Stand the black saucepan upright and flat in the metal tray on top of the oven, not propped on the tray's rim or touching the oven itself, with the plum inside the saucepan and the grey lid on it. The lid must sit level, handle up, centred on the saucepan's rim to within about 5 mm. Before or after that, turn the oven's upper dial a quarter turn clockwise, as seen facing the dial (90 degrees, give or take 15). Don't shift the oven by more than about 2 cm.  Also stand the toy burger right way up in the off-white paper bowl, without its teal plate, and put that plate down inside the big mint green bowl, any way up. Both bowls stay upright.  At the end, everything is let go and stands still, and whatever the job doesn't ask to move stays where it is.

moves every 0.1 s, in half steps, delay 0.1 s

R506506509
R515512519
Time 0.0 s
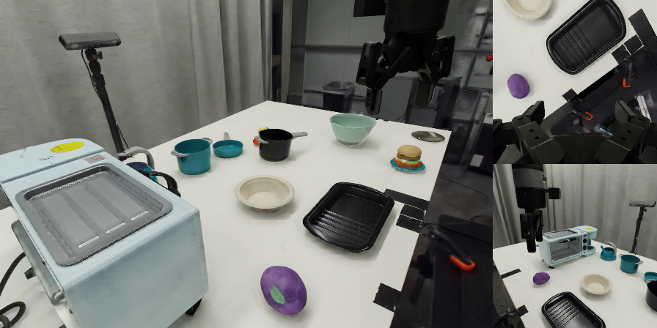C528 R559538362503600498596498527085

R536526547
R558542572
R584558605
R606572630
R620580649504504499500
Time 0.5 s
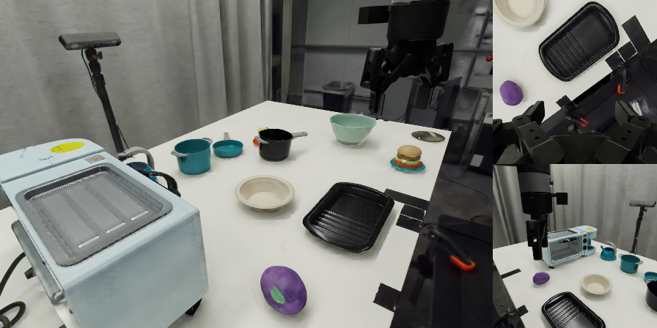C528 R565542370503600498596498526085

R631584659506508499500
R637586666518520499500
R641586669529530499500
R643584672540542502500
R645582672549550501500
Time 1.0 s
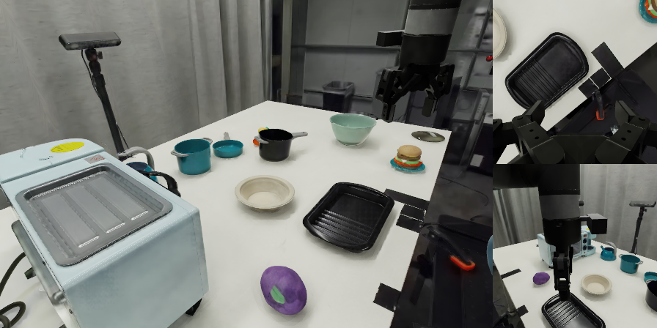C528 R584554395503600505598496519085

R645582672555556500500
R645580672559560501500
R643584670557558501500
R641588667557558501500
R622594649547548501500
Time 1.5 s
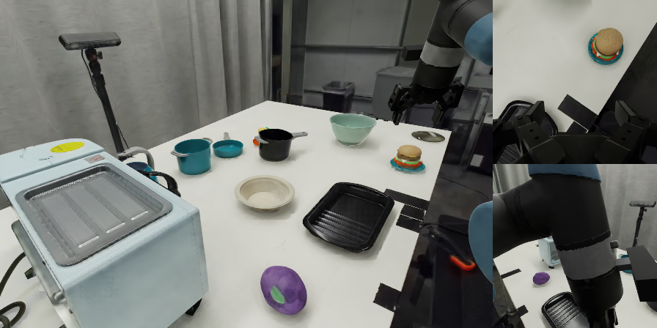C528 R605566422507595532599496490085

R605600634538540501500
R575590598526528501500
R550580570514518501500
R529558540508510501500
R514538521
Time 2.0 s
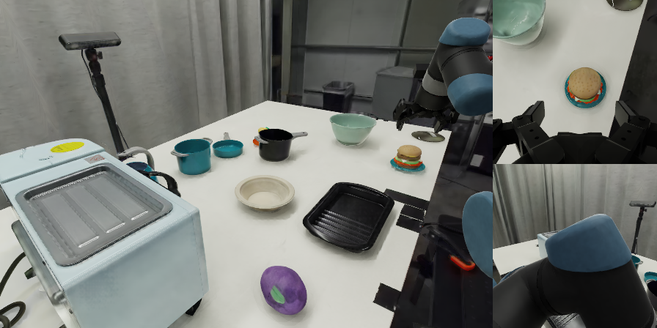C528 R619578441515587547596500471085

R507524507
R504514501
R502510498
R501508496
R501506496
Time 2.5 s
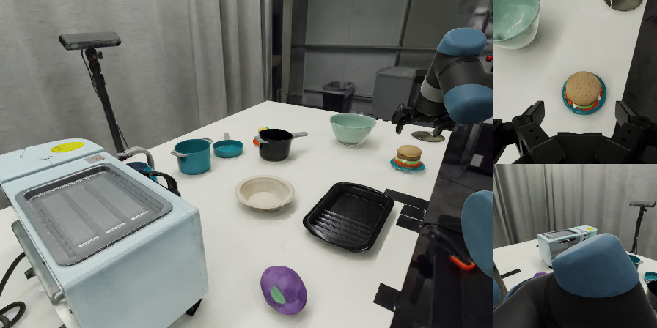C528 R620581443515586548595501469085

R498504498
hold
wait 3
R503512507
R508524514
R516554532
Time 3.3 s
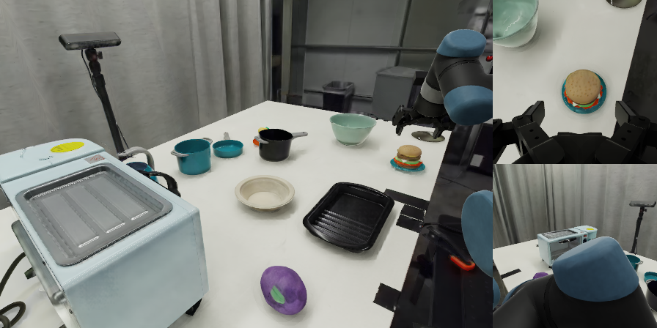C528 R620583443515587548595501469085

R524580547
R528594556
R529600561
R524588553
R520576546
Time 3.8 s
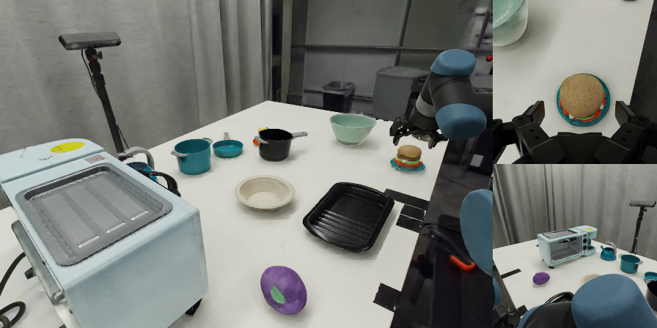C528 R623594449515587547595501469085

R514552533
R510532522
R506516513
R504506509
R503500505
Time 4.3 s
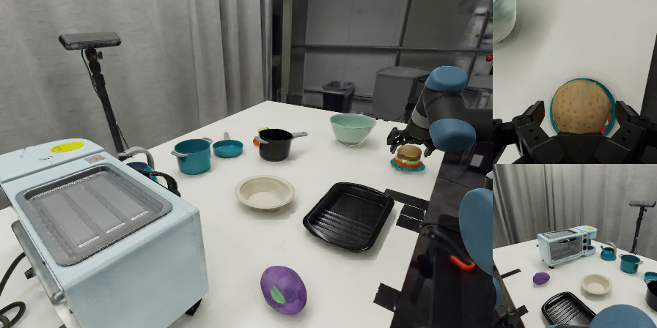C528 R625602453515587547595501469085

R502498502
R500496500
R500496498
R498496498
R498496498
R498496498
hold
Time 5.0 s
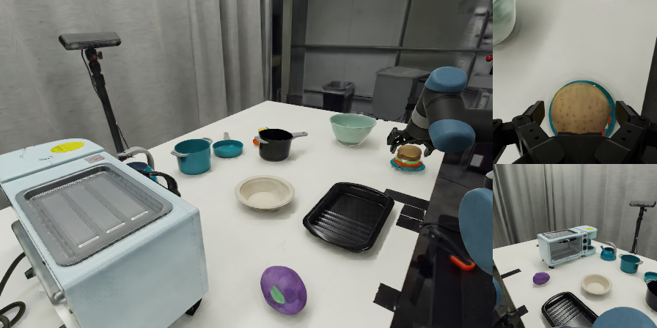C528 R625602454515587548595501469085

hold
hold
hold
hold
R500502500498500498460
R500502500498500498460
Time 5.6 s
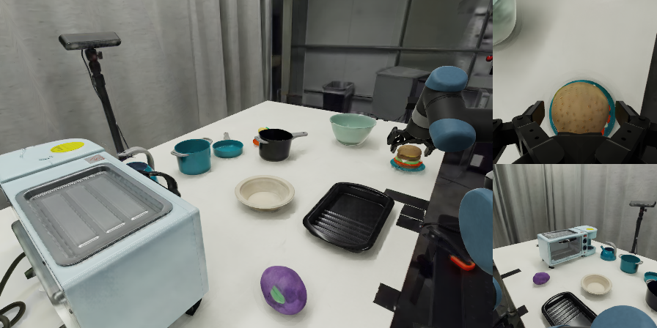C528 R625602454515587548595501469085

R500502500498500498460
hold
R500500502500500500460
R500498500500500500460
R500498500500500500460
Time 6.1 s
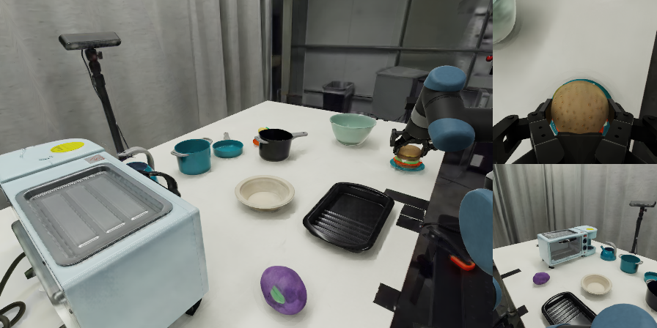C528 R625602453516587547595500469062

R500498500500500500460
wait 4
R502486500
R502472502
R496448499
R492428499
R458412486
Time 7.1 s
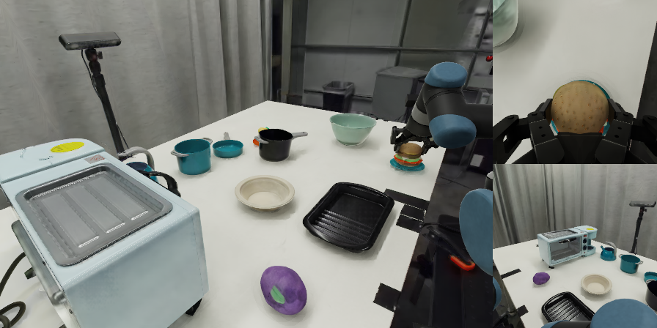C528 R625599453516587547595499469062

R424404473
R378408457
R344416442
R318430431
R303442424
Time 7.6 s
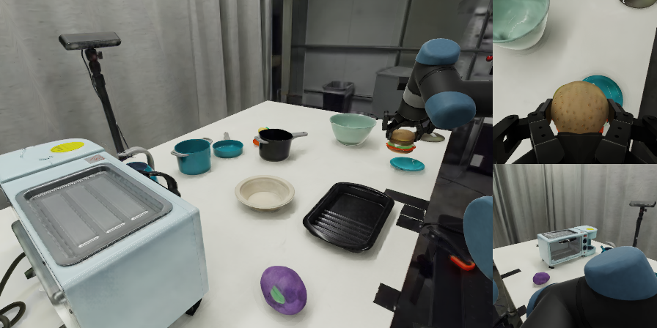C528 R612586449516587547595499469062

R293456420
R289464419
R287474419
R285482419
R283490418
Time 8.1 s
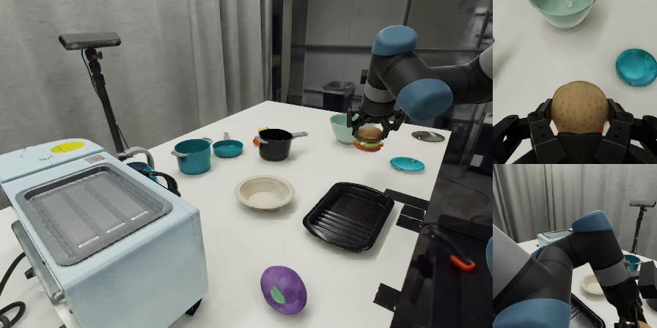C528 R581579437516587547595499469062

R284498416
R284506416
R284512416
R284518416
R284522416
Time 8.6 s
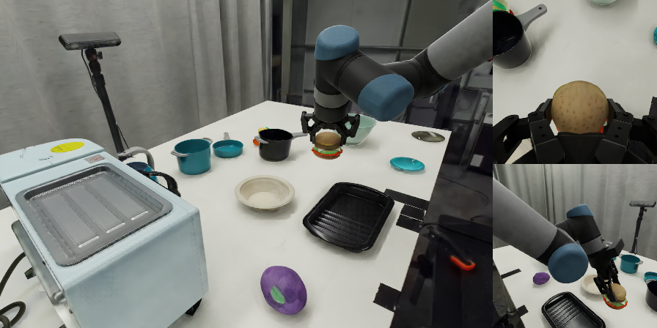C528 R549579425516587547595500469062

R299526421
R316530429
R354528442
R388524456
R428518472
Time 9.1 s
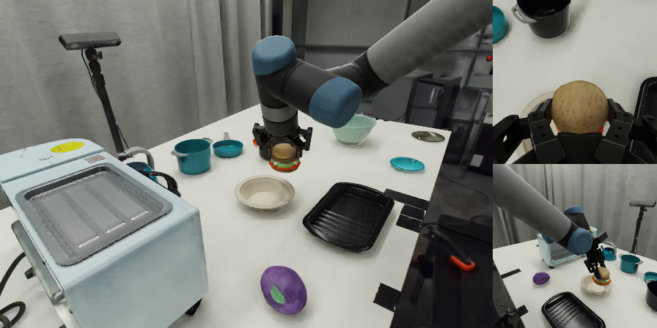C528 R520582414515587547595500469062

R458514484
R477510492
R491508496
R496506499
R498506500
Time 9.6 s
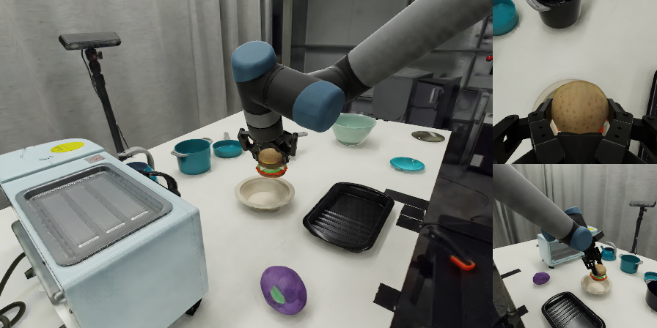C528 R514583411515587547595500469062

R498504500
hold
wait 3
R493506497
R483512493
R476540489
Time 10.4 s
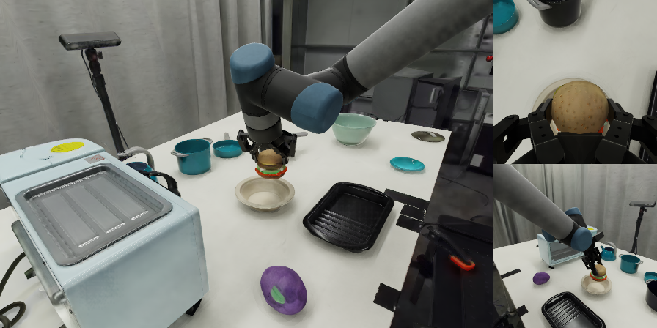C528 R513584411516587547595499469061

R472564489
R477584492
R485598495
R493590497
R496578497
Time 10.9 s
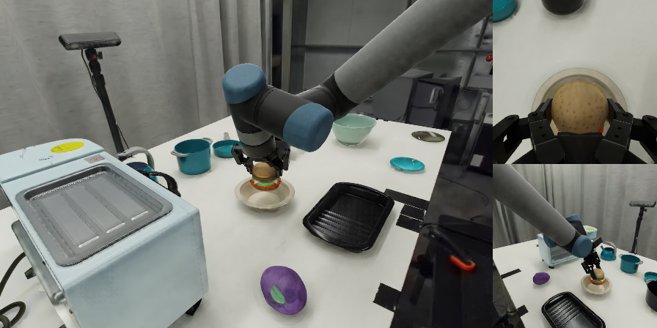C528 R509593410516587547595499469061

R500554498
R500534498
R502518498
R502510498
R502506498
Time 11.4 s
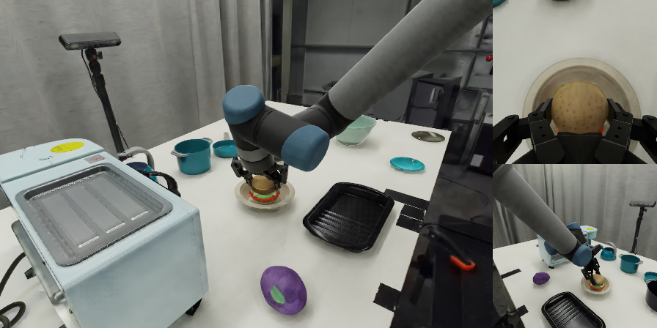C528 R509601410516587547595500469061

R502504498
R502502498
hold
R500500498500500500524
R500500498500500500524
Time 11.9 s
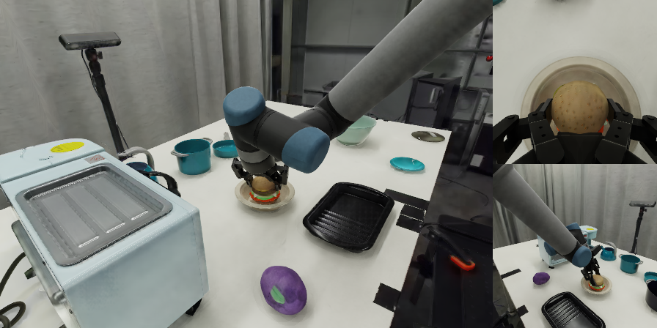C528 R509602410516587547595499469061

R500498500500500500524
R500498500500500500524
R500498500500500500519
hold
hold
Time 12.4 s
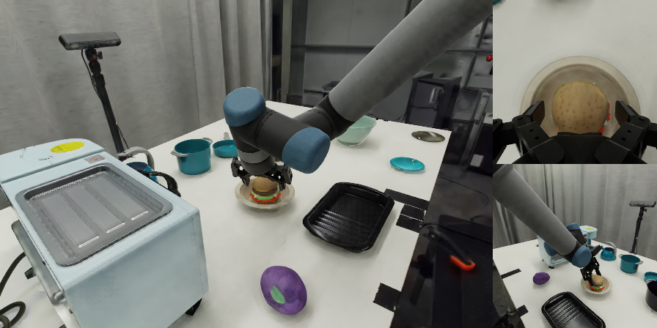C528 R509602410516587547595499469085

hold
R500484500
R498470500
R498436502
R498404502500502502500
R502384521497512507500
R507374540491522513500
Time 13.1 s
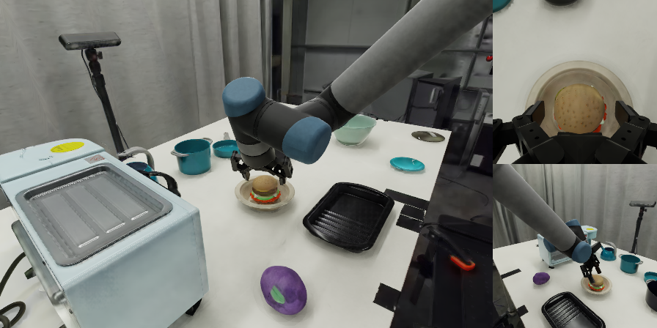C528 R509596410516587547595499469085

R516380588482544521500
R524388629474562530500
R530408664467580536500
R536426688462592542500
R539446703459598545500
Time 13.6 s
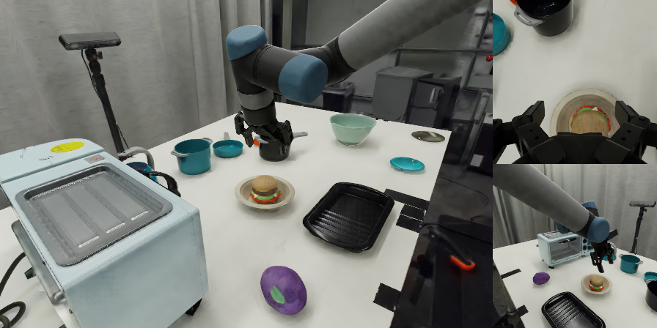C528 R512579423516593534585505447085

R541464713459600545500
R541480705462590542500
R538492695467578536500
R531500657475558526500
R526506623482540519500
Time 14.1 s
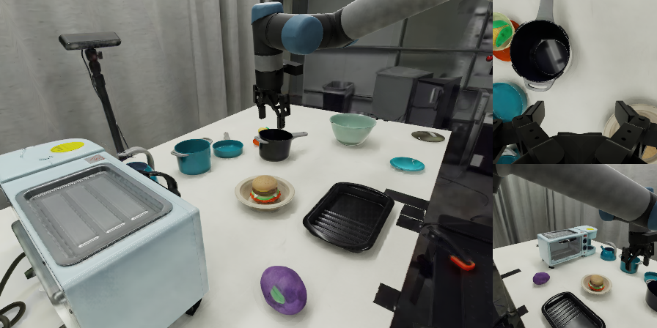C528 R517574453505599509550506413085

R517506581490526512500
R511506549495514507500
R507506528497508504500
R503506515
R502506509
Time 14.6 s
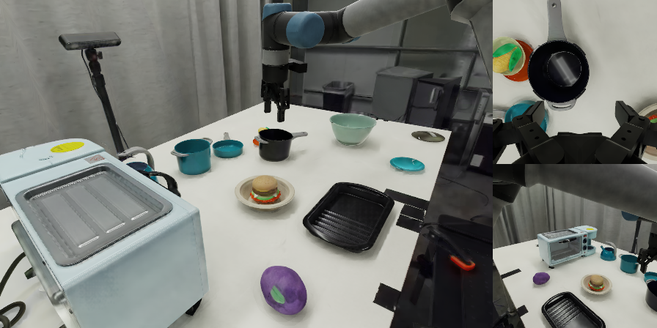C528 R519574465499600504537504407085

R501506504
R501504504
hold
hold
hold
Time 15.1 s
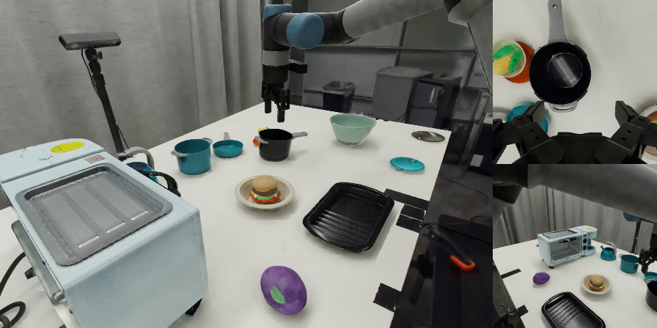C528 R520574466499600503536503407085

hold
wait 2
R509504496500498500460
R519508495500496500460
R540524493500494500460
R557538490500492500490
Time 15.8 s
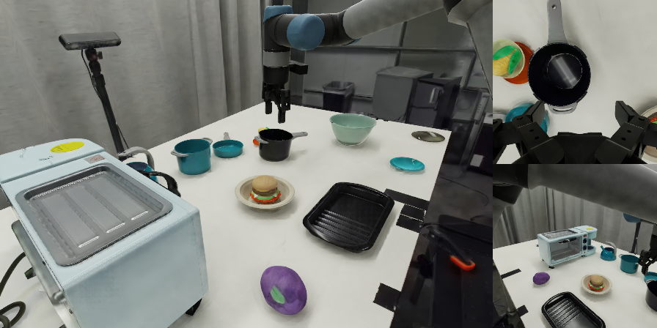C528 R520575465499600503537503407078

R552562492500494500472
R542582492500494500487
R527592495
R515596497
R509588498
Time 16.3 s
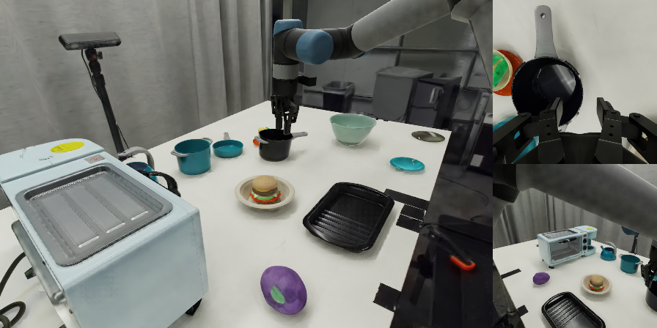C528 R527585465499600503539503408042

R505576497
R503554496
R502536498
R500520498
R500512498
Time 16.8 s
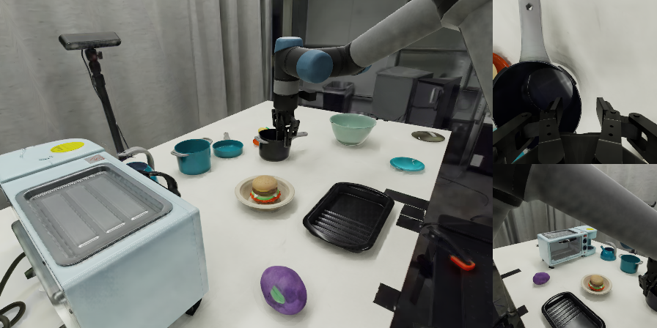C528 R528595464499600503540503408042

R500508498
R500506498
R500504498
hold
hold
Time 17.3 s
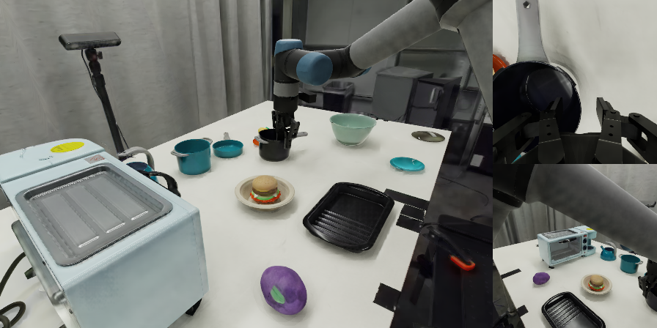C528 R528596464499600503540503408042

hold
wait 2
R500498500500500500460
R500498500500500500460
R500498500500500500460
hold
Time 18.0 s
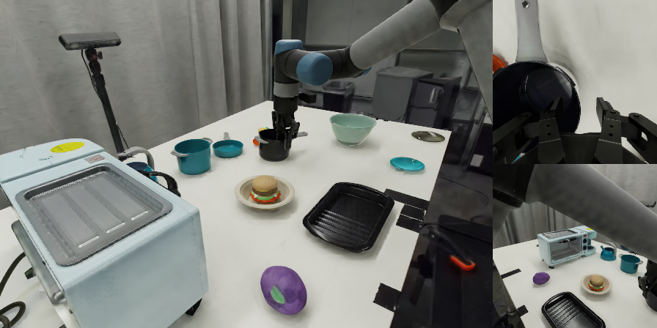C528 R528596464499600503540503408035

R500498500500500500472
R500498500500500500488
R500498500502500500495
R500498500502500500495
R500498500502500500495
hold
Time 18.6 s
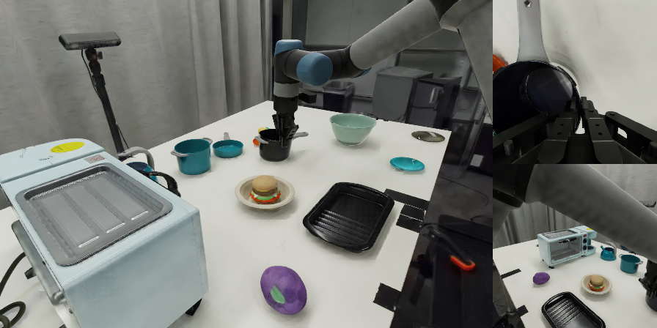C528 R528596464499600503540503408005

hold
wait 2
R500484500
R500470502
R498454500
R494438497
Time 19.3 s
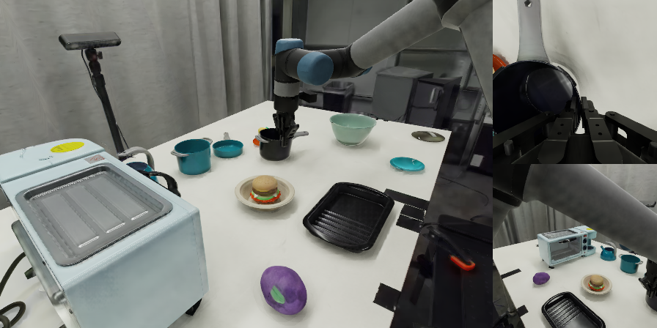C528 R528595464499600503540503408005

R480426478500492500495
R467418457500484500495
R443400424500470500495
R424384398500456500495
R408372373500440500495
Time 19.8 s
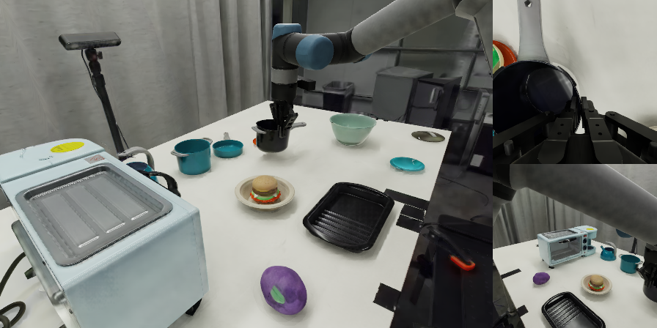C528 R525584459499600503545503411005

R397364356500428500495
R391362345500418500495
R388364340500410500495
R385368334500404502495
R384372329500398502495
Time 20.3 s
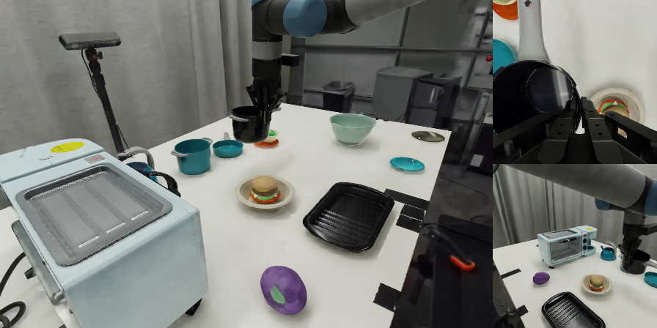C528 R510565438498600502575503433005

R383378325500394502495
R381382323500390500495
R380390318500390500495
R378396314500390500495
R377406310500390500495
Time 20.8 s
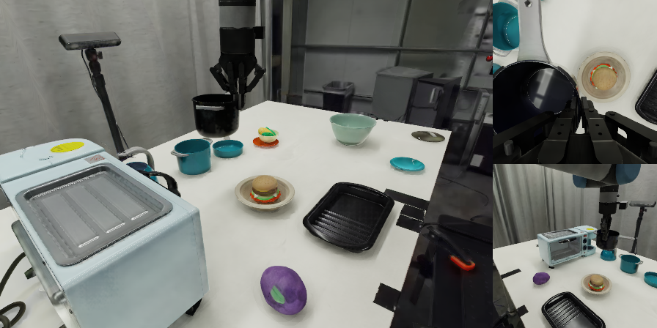C528 R492547413497600501598503482005

R378416308500392500495
R376428304500396500495
R377440302498400500495
R376458297498408500495
R376474295498412500495
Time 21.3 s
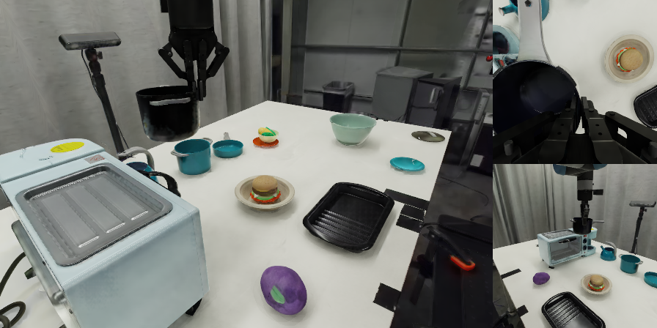C528 R474535384497600499593503536005

R384494307498426500495
R394510319498436500495
R417520356500454500495
R438526388500466500495
R459522427500480500495
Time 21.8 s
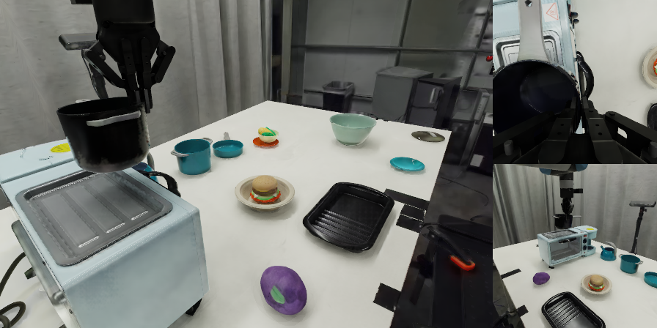C528 R457533357497600498574503568005

R473516458500488500495
R484512479498494500495
R490508490
R495506495
R496506497
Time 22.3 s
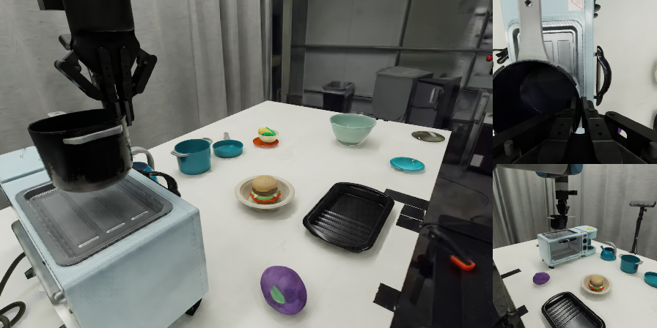C528 R454535350497600498569503572005

R496504499
R498504500
hold
hold
hold
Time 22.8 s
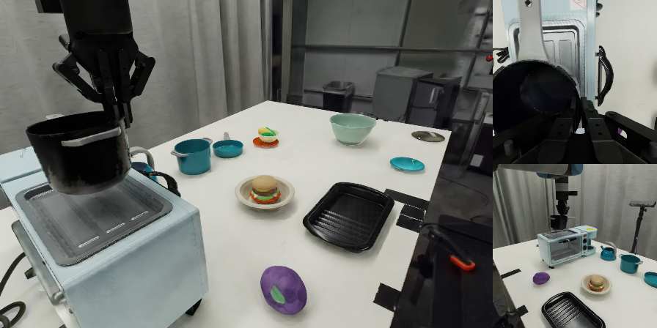C528 R453536349498600497569504573005

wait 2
R498508489
R494516478502498498495
R492542476
R494564478
R495570485
R498568491
R499550496
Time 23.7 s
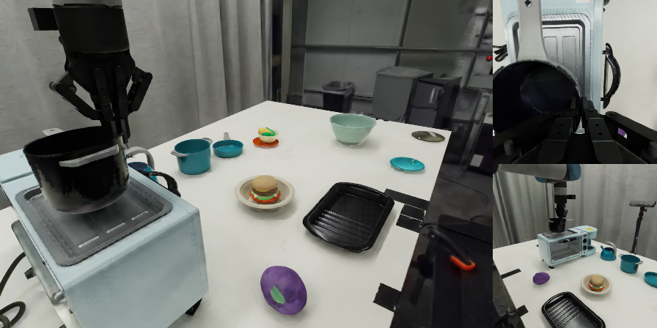C528 R452541347498600498568503573005

R500534498
R500520498
R500512498
R500508498
R500506500
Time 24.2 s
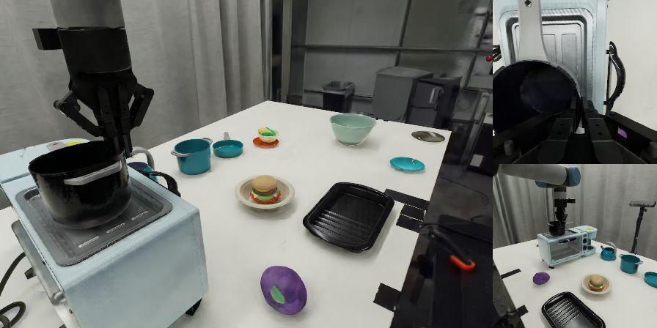C528 R452546346498600498568503574005

R502504500
hold
hold
hold
hold
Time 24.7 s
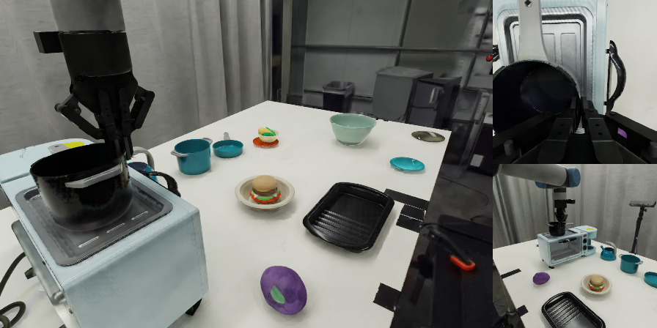C528 R452547346498600498568503573005

R500498500500500502540
R500498500500500502540
R500496500500500502540
R500496500500500500540
R500494500500500500540
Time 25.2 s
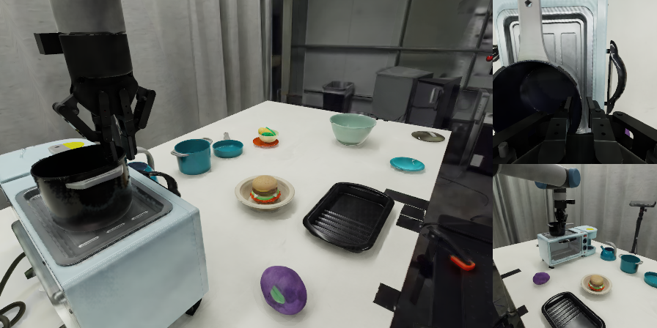C528 R452547346498600498568503573025

R500496502500500500527
R500496502500500500515
R500496502500500500515
R500498500500500500505
hold
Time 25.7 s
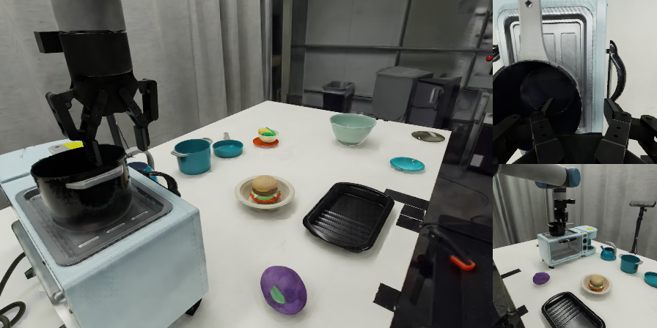C528 R452547346498600498568503573059

hold
hold
R500486500500500500525
R500474500500500500525
R500450500500500500525
R500430500500500500525
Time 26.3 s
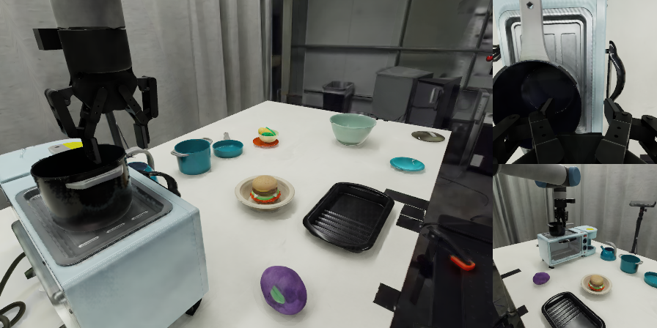C528 R452545346498600498568503573067

R518442493500500500511
R535460486
R576492474
R611518464
R649546457
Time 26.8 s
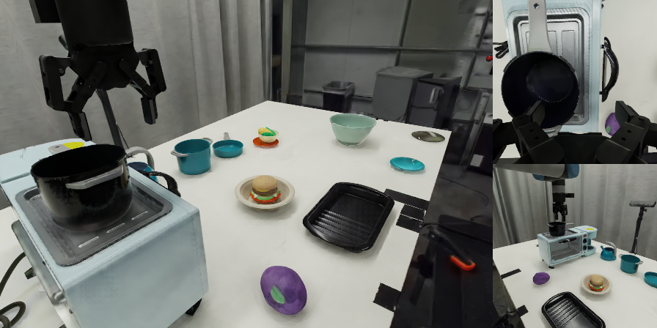C528 R456538345498600498568503573085

R676564454
R692582455500504500500
R699596458500508500500
R698614464502520498500
R693628469503532496500
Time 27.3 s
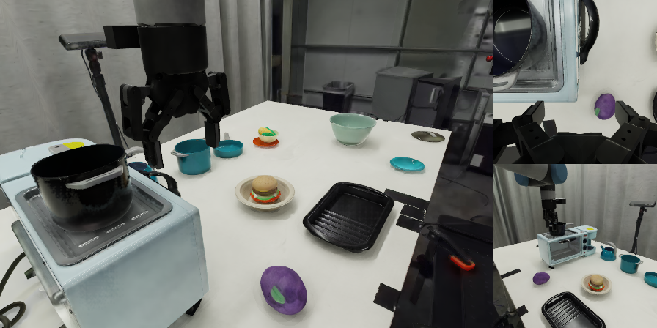C528 R481547338498600498569503572085

R675648476503538496500
R660666481505542495500
R622670489503532496500
R591670493503522496500
R558642495500512498500
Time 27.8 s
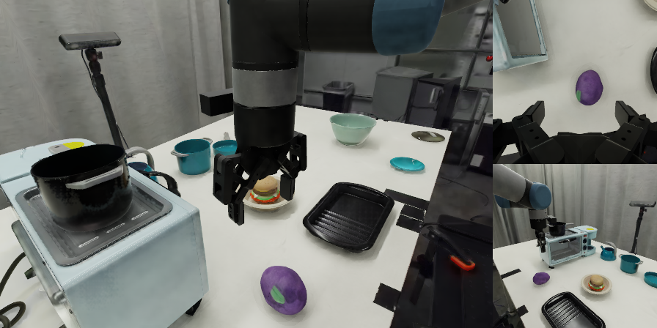C528 R506569335499600500580501559085

R535614497500506498500
R519578497
R511550498
R506530499
R506518499
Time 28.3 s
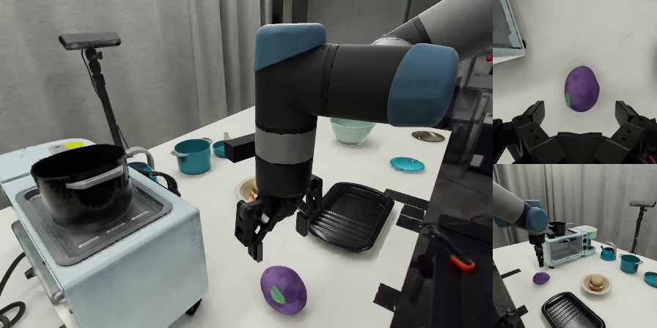C528 R511584335500600500582500557085

R504512499
R504510499
R502506500
hold
hold
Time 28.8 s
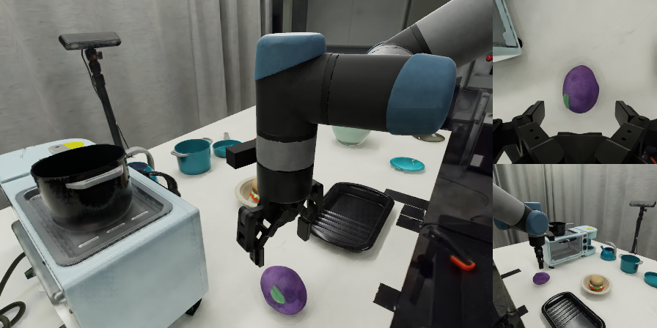C528 R511586335500600500583500556085

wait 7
R500506500
R502516498
R504544499
R507570497
R509586498
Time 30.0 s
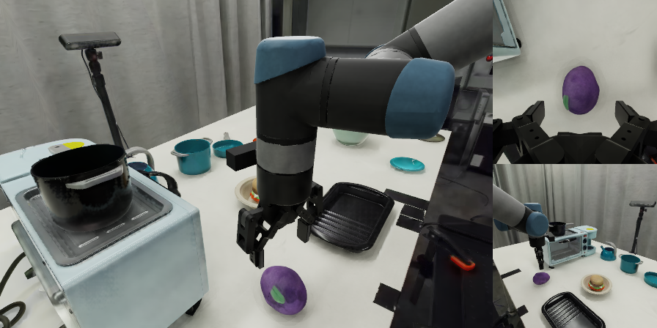C528 R511587335500600500583500556085

R509594498500498500500
R507584497
R507572497
R505550497
R505534497
